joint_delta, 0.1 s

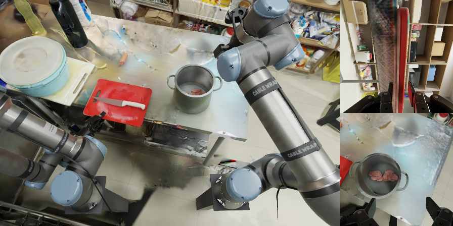R joints -66 -72 -100 -80 87 11, 456 -292 401, 30 7 -95, 21 -98 0, 88. L joints -21 -133 -152 -78 15 93, 408 299 6, 82 -57 2, -1 1 100, 30. Camera -116 -42 1022, 46 -2 -89, -2 -100 1

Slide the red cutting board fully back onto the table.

R500500500500500500499 L562490485533562489501
